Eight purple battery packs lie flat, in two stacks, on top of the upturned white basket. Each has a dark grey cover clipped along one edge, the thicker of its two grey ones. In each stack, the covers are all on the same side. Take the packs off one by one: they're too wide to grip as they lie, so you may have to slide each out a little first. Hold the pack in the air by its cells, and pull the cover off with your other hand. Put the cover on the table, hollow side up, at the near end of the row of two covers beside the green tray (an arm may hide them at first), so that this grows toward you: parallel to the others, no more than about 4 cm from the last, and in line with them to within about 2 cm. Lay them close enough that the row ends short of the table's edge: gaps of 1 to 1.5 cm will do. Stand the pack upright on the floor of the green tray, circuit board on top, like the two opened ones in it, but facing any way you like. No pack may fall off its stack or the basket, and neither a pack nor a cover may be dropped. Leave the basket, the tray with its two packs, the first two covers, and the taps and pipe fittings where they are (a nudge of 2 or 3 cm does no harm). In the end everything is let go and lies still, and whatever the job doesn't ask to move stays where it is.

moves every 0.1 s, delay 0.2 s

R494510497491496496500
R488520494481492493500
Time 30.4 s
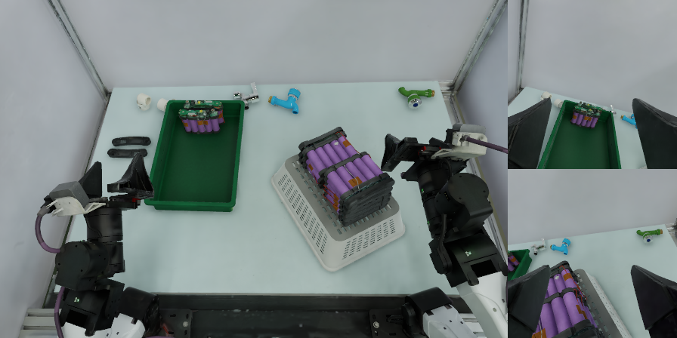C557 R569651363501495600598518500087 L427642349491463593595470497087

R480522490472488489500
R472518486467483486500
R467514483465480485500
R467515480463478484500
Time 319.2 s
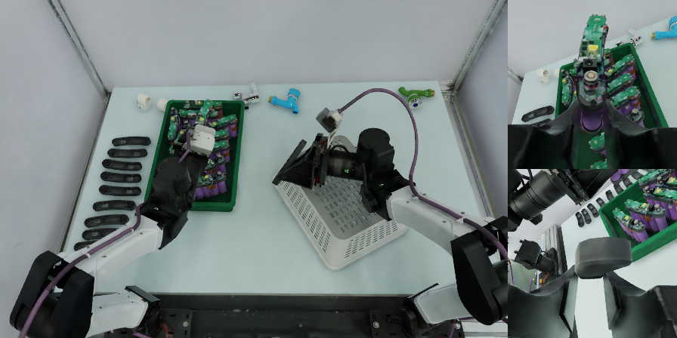C557 R504679362403506524523550583026 L453681387509509599594531489021

R479504514541477503490 L445512476478473477490
R482502514532482503490 L453500483486478480490
R489499505520488502490 L472502487491486487490
R494498500511492501490 L486507489493493492490
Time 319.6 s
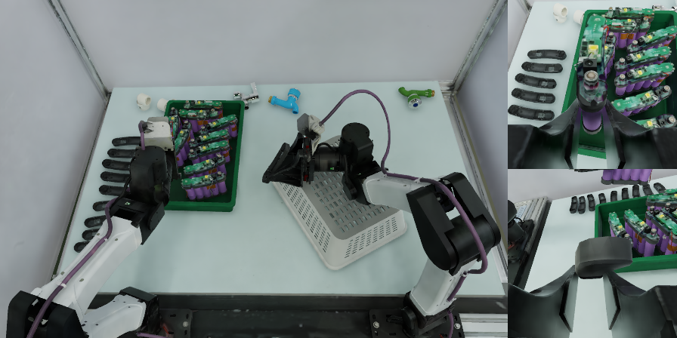C557 R498687368400502502502515599026 L434683382486531594599508512021

R497496495505495501490 L497512490493497496490
R497495495503496501490 L498512491494499498490
R497495496 L499509493495499499490
R497496497 L498506494496499499490
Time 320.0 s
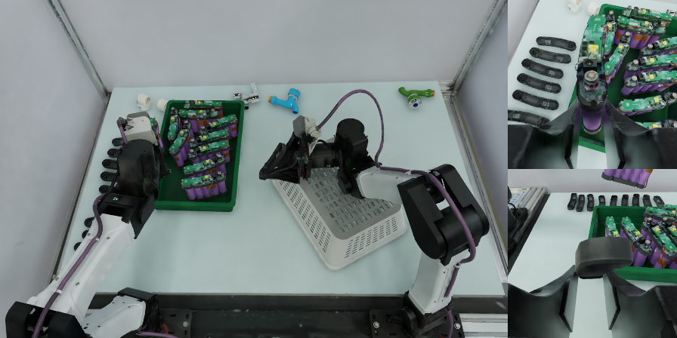C557 R496688370400501495495503600026 L429683381481536591598501520021

R497497498 L498505495497499499490
R498498498 L498503496
R498500498 L499500498
L499498499
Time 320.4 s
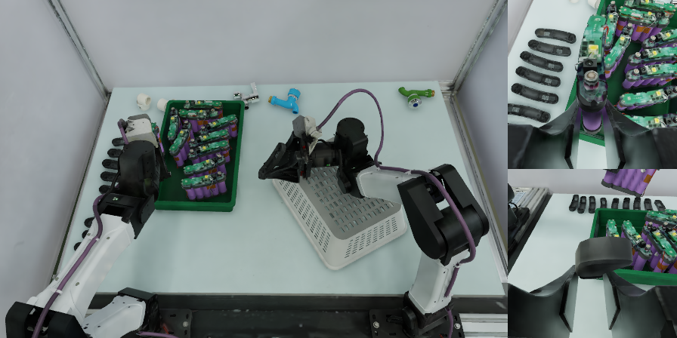C557 R496687369400500493493501600026 L429685379481540590598501520021

L499498500
hold
hold
hold
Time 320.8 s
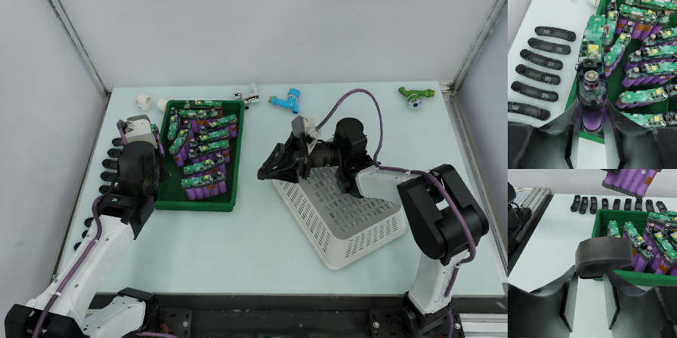C557 R495687369400500493493501600026 L429685379481540590598500521021

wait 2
L499504501502499500490
L498509500503499500490
L499519501504499500490
L499531502505499500490
L499545500
L498551500
L498550501
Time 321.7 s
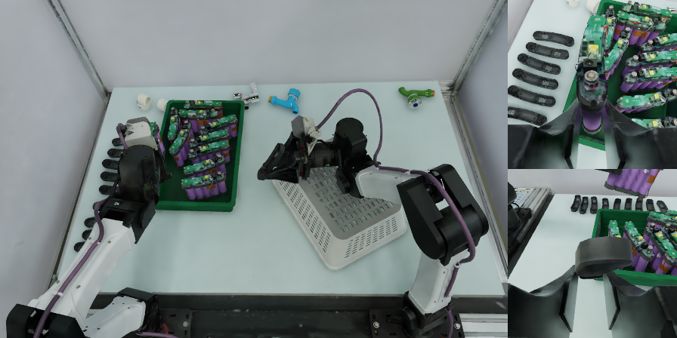C557 R495687368400500493493501600026 L429688379481536592598498521021

L499548502
L498547501
L498545499
L497541498
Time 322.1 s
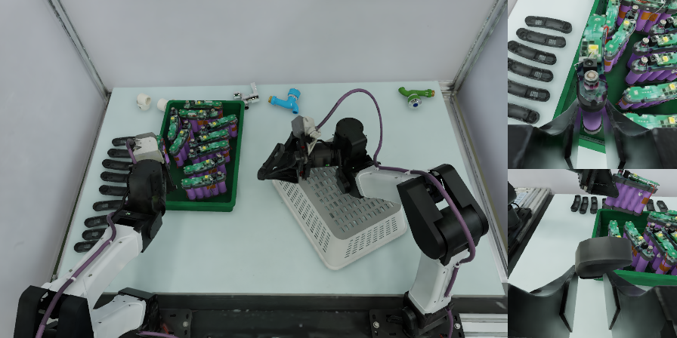C557 R495687368400500493493501600026 L429700380481537591598499521021

L497536497500499501490
L497531497
L497528496
L497529495
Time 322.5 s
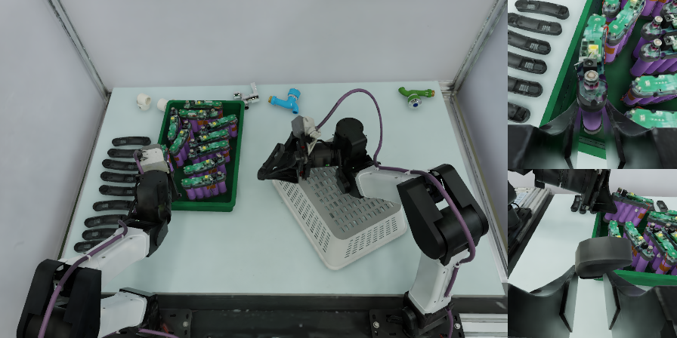C557 R495687368400500493493501600026 L429710380481537591598499521021

L496531493500499501490
L496533491
L496534490
L496529488497499501490
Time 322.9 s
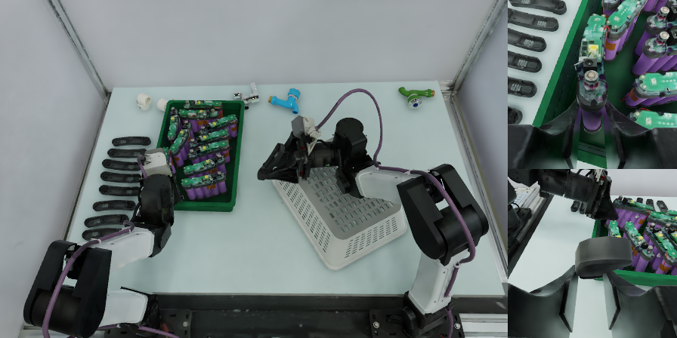C557 R495687368400500493493501600026 L430716381481536591598498521021

L495529485494499502490
L496527481491500502514
L496526480491500503510
L496526481491500502510
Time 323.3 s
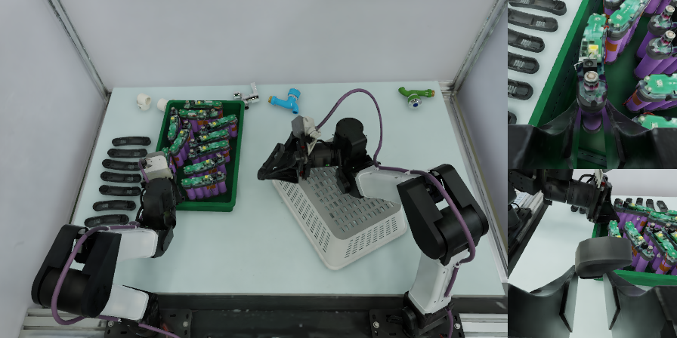C557 R495687368400500493493501600026 L429717382480533592598497522021

L495529480490500503500
L494532465483500504500
L494533451477499506500
L495520443474500507500
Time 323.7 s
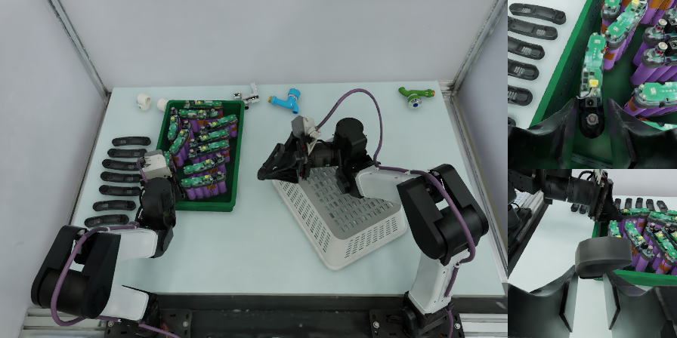C557 R495687368400500493493501600026 L430715384480529594597495522031

L496512439472500507500
L508501448472508508540
L518490458472515508540
L539496468472530509537
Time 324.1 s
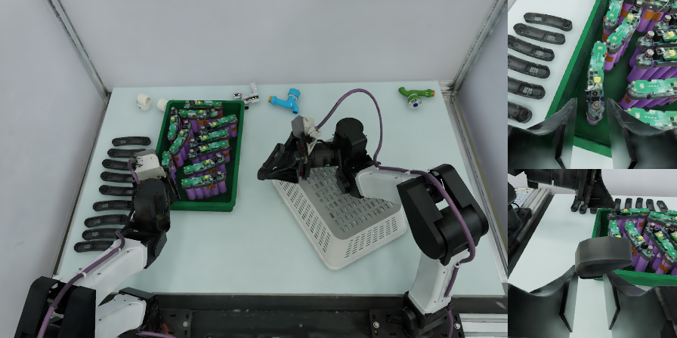C557 R495687368400500493493501600026 L430699376481528594597494522042

L557507474471544510511
L569523475469553512507
L575530474469558513500
L576528472470559512500
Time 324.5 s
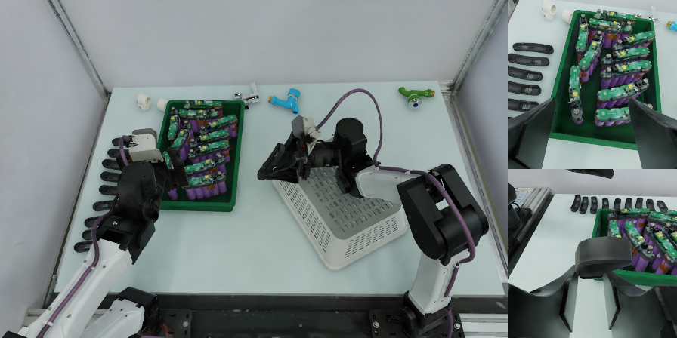C557 R495687368400500493493501600026 L439680374500528596600495501079

L576526470471560511500
L573524467471559511500
L571519463472559510500
L569517461472559509500
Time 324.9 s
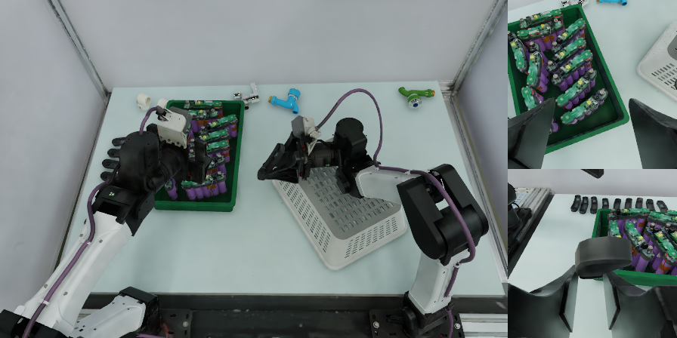C557 R495687368400500493493501600026 L459673375541540582589500455079

L565518458471559509500
L560518458471557509500
L556517457471555509500
L548517461474547508500
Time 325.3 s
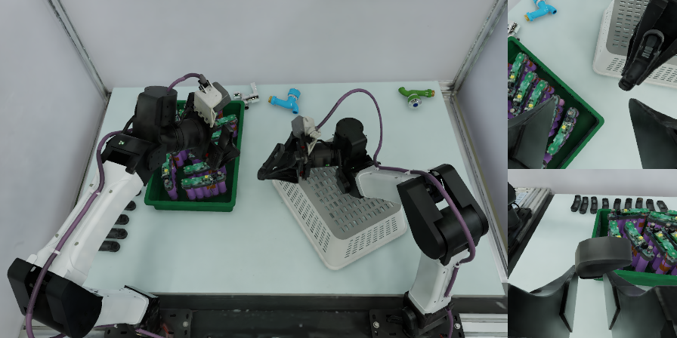C557 R495687368400500493493501600026 L479663375571549550558500418079

L540518465477539507500
L531528471480526506500
L527534478484515505500
L524542478484509505500
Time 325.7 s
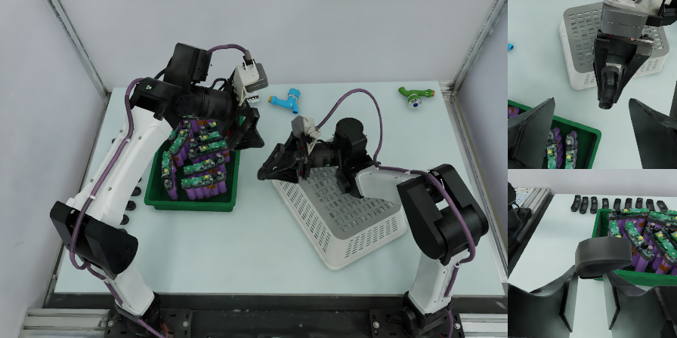C557 R495687368400500493493501600026 L495656376582554518523498403079

L524544479484507505500
L524549482483505506500
L523556484481504508500
L513559486481502511500
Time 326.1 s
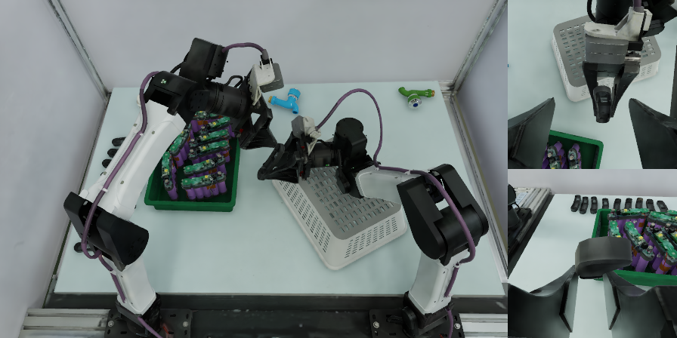C557 R495687368400500493493501600026 L503655375584553513515500401079

L503559488482500513500
L497555487483500513500
L495551485483500512500
L497549483483501511500
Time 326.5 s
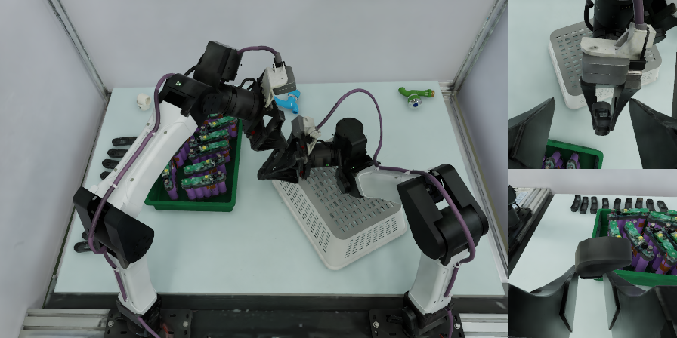C557 R495687368400500493493501600026 L507658376583554513515500401079

L497548482482502510500
L497547481482502510500
L498547480482503510500
L498544481483502509500
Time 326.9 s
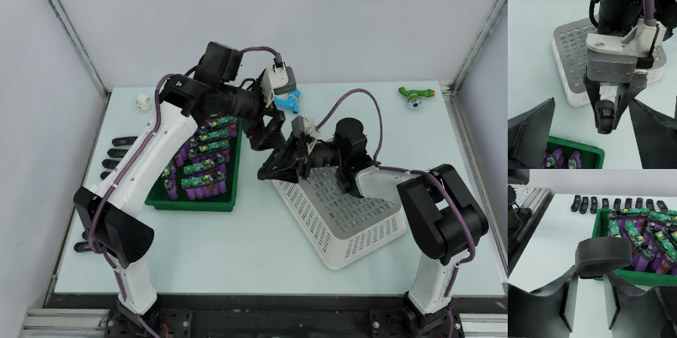C557 R495687368400500493493501600026 L507659376583554514517500401079

L497536483485502508500
L496522486489501506500
L496507491494501503500
L497499494
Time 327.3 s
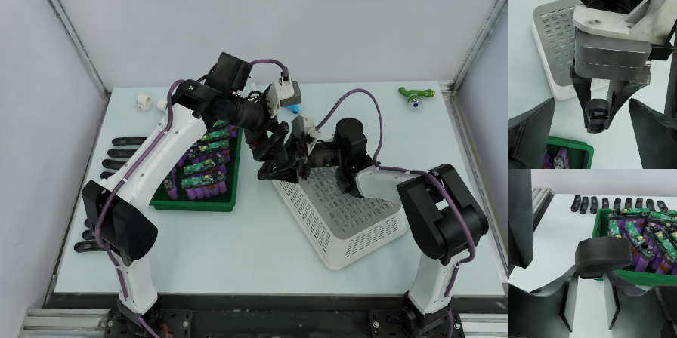C557 R495687368400500493493501600026 L507669373579561506516490402079

L499496497
L501494499
L501494500
L502493501502501498500
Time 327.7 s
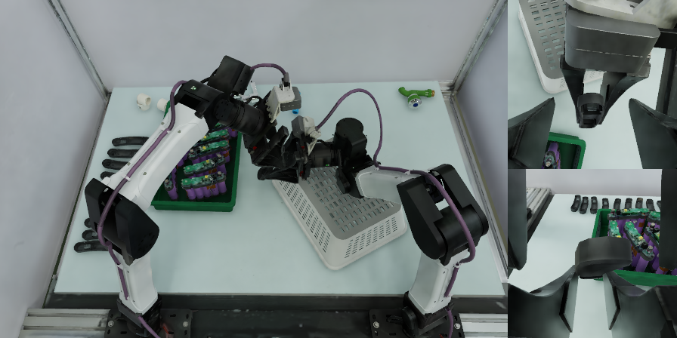C557 R495687368400500493493501600026 L506672371577564503516485402079

L502493501502501498500
L502494501502501498500
L501494501
L501494502
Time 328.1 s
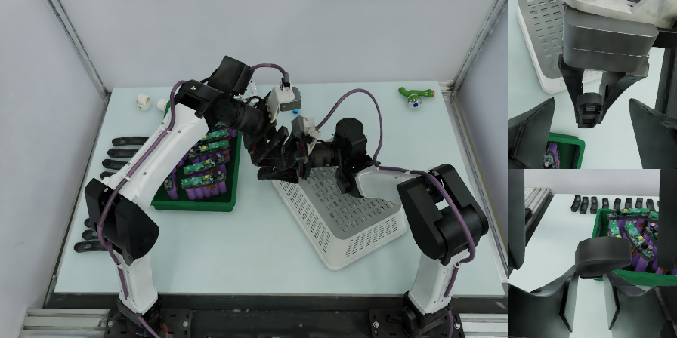C557 R495687368400500493493501600026 L506671371577564502516485402079

L501495502
L500496502
hold
hold
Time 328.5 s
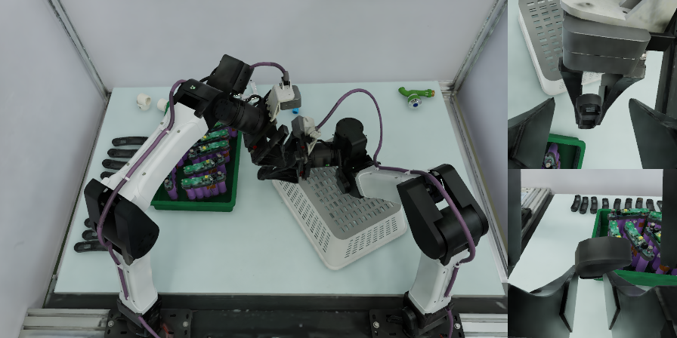C557 R495687368400500493493501600026 L506670371578563502515485402079

hold
L500500501501500500460
L500500501501500500460
L500500501501500500460
L500500501501500500460
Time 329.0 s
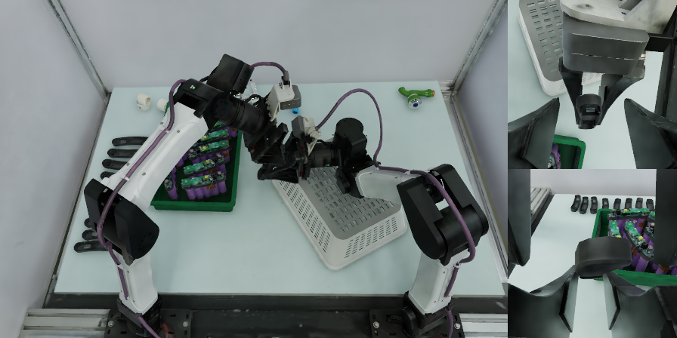C557 R495687368400500493493501600026 L506670371578563502515485402055

L500500500500500500463
L500500499500500500475
L499500499500499500475
L499500499500499500475
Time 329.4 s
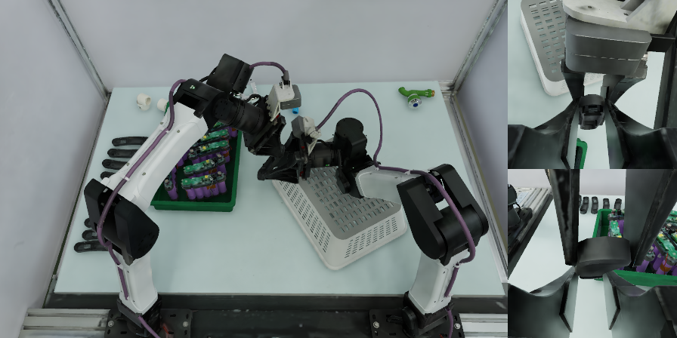C557 R495687368400500492492501600026 L506670372578563503515486402025

R500500501500501500517 L500500499
R500500501499501500517 L500500499
R500500501499501500517 L499500499
L499501499
L499501498
L499502499
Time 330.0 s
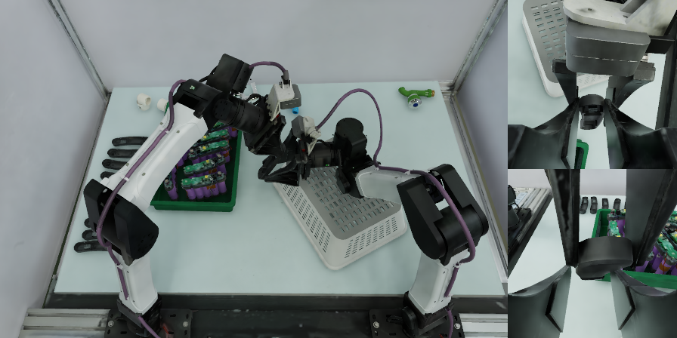C557 R495687369400500493493501600042 L507670372578562504515487402025

L499502499
R514501499499500499500 L485501496499501502490
R527503500498500498500 L470500492499502503490
R550499501495512494500 L447508485501502511490
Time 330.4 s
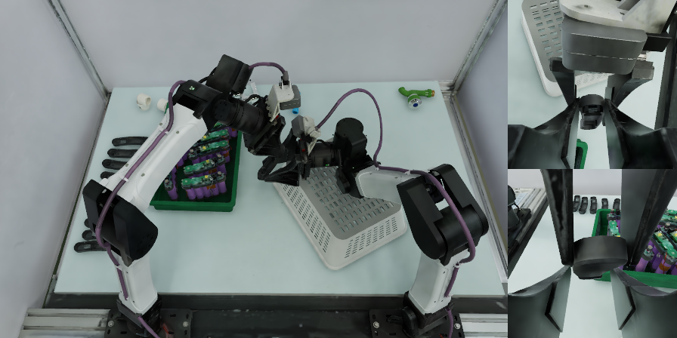C557 R495687369400500493493502600042 L506670371578562504515487402025

R568491502493524491500 L428516478503502518490
R579474498495536488500 L417523473505502524490
R580465497497542487500 L414529471507503528490
R579467496497544486500 L413532471507504530490
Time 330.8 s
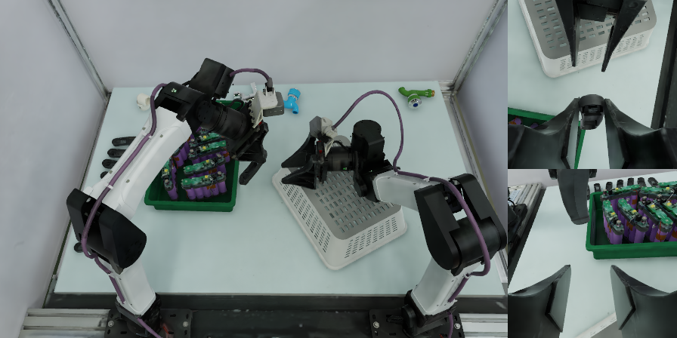C557 R512686369401507512512510599042 L491671366572570505516490402025

R579475497494544486500 L412534473507504532490
R566481499495537489500 L411534474506504532490
R554480500498529492500 L410534474506504532490
R533485502499517495500 L410532473506504532490
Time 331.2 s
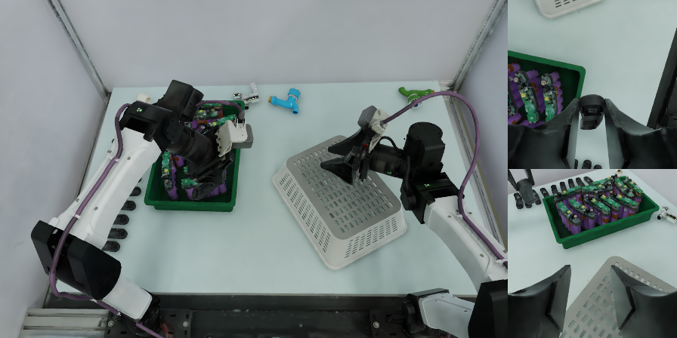C557 R535671367416514552553504585042 L467678357553584511516503401025

R519487503501510496500 L410531473505504533490
R509491502502504497500 L412530473505505533490
R505492501502502498500 L412529474505505533490
R503489501504500498500 L413533476505505533490
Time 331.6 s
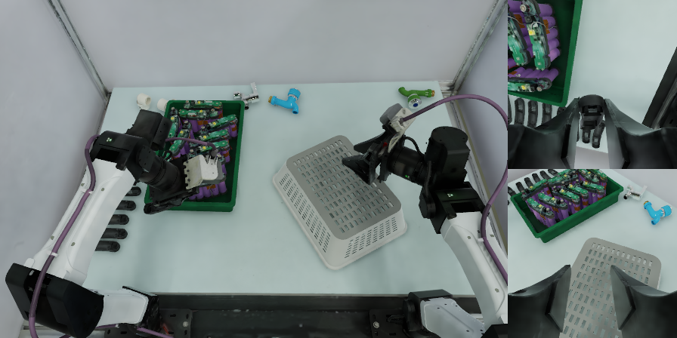C557 R542669367425519563565505576042 L446686350533593518515514402025

R502487501505500499500 L415534480505505533490
R502487502505500499500 L419539485506506534490
R502490501504500499500 L423542489506506534490
R501493501503500500500 L429547490505506533490
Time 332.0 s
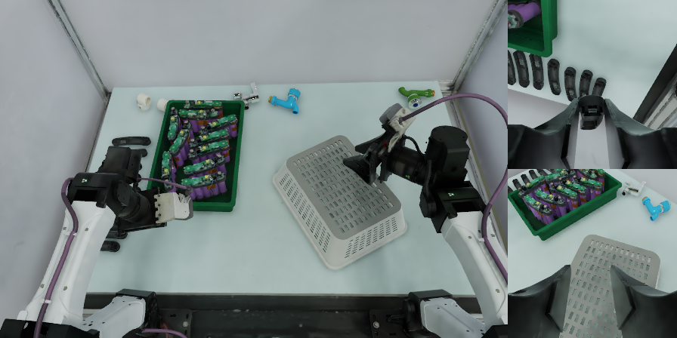C557 R542669367425520563565504576042 L422696340508597525511524404025

R500497500 L433549491505505531490
L449549493498504522490
L464548495492504514490
L481541497485504506490
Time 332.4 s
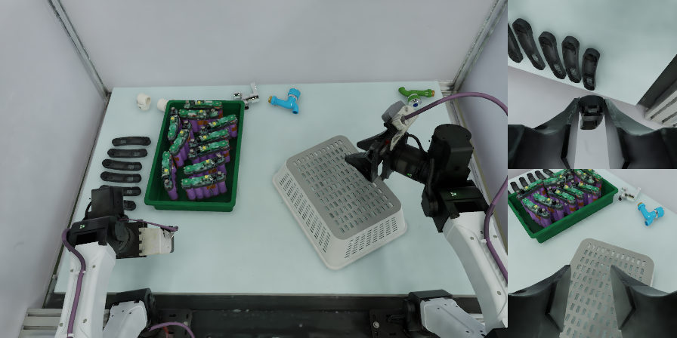C557 R543667367426519564566501575042 L404713334484594531504532405025

L490541494481503501490
L494528493484502501490
L494515494490501502490
L493506495494501503490
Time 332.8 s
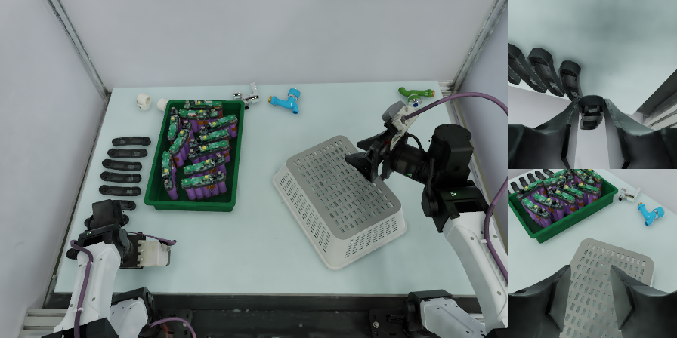C557 R543667367426519564566501575042 L399726332481596521501522402025

L494501495495501503490
L494503493494501503490
R500502499 L495503491493501503490
R500503499 L495503492494501502490
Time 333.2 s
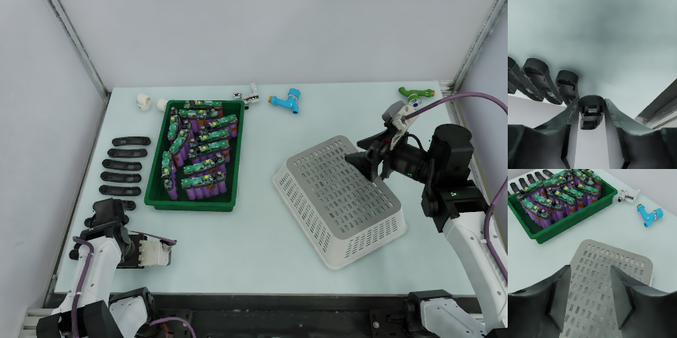C557 R543666368426518564566500576042 L399728333481596519500520402025

R500503499 L497503493495500501490
R500503499 L499502494496500501490
R500503499 L500501496
R500502499 L501500497
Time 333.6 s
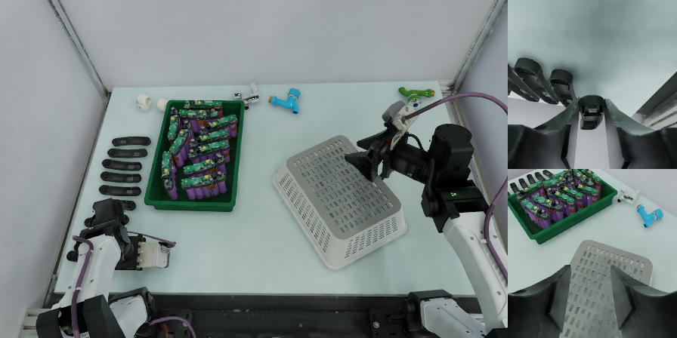C557 R543666368426518564565500576042 L397729331478596515500516401025

hold
hold
hold
hold
